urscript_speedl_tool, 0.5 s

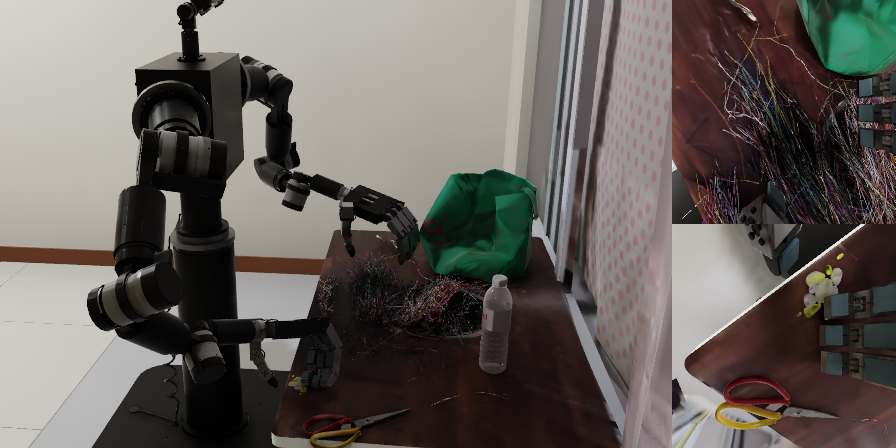R -99 898 1448, 1 92 -38, -100 -2 -6, 55, tips -111 -59 135, -116 -119 127, -93 -142 135, -69 -160 128. L 96 807 1991, -11 98 16, 99 9 12, 114, tips -110 42 144, -160 174 128, -136 196 128, -107 213 121. Camera 913, 0 34 94, 100 0 0

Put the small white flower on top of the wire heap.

speedl(in_tool([-0.009, 0.030, 0.016, 0.56, -0.07, 0.21]), a=5) # right
rq_move(134) # right
set_thumb([0.000, 0.000, 0.000]) # right
set_index([0.000, 0.000, 0.000]) # right
set_middle([0.000, 0.000, 0.000]) # right
set_ring([0.000, 0.000, 0.000]) # right
speedl(in_tool([0.000, 0.000, 0.000, 0.00, 0.00, 0.00]), a=5) # left
rq_move(1) # left
set_thumb([0.000, 0.000, 0.000]) # left
set_index([0.000, 0.000, 0.000]) # left
set_middle([0.000, 0.000, 0.000]) # left
set_ring([0.000, 0.000, 0.000]) # left
